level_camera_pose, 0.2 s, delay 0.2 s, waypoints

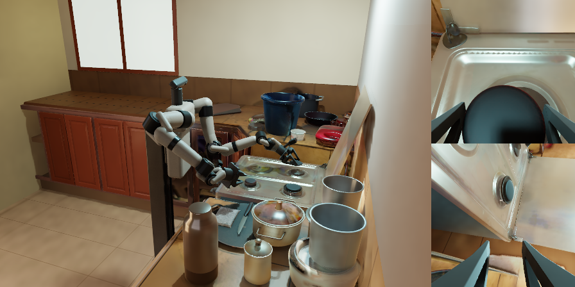R 125 657 1339, 74 42 52, 43 -90 10, 32. L 472 750 1743, 79 52 -32, -37 -1 -93, 75. Base. Camera 807, 0 34 94, 100 0 0
R531664585574542552543410510032 L618687686579552468463499407075 B500500500

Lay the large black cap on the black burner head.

R531664585574543552544411510032 L619692680577552464458499409034
